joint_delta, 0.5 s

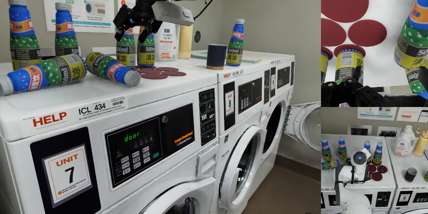R joints -1 2 -1 -106 4 148 -3, 726 -24 113, 63 2 -77, 4 100 6, 83. Camera 202 432 145, 61 -72 -33, -75 -66 5

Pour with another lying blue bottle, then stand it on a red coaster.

R526478522479426462600499
